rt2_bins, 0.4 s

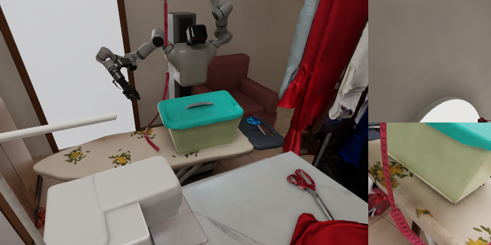R 211 -443 114, 70 38 -60, 60 -77 22, 45. L 281 -212 946, 33 -59 73, 28 -68 -68, 1. Camera 1328 -604 644, -78 32 -53, 38 92 0

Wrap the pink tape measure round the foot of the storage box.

0 130 151 96 85 94 208 67 128 128 128 128 128 128 255
